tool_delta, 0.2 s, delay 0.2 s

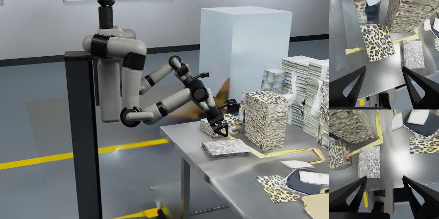R 249 647 1532, 50 82 27, 17 21 -96, 89. L 188 638 1910, 58 81 -7, 17 -21 -96, 89. Base. Camera 834, 0 34 94, 100 0 0

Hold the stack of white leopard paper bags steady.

R500500500500500500500 L500500500 B516490510
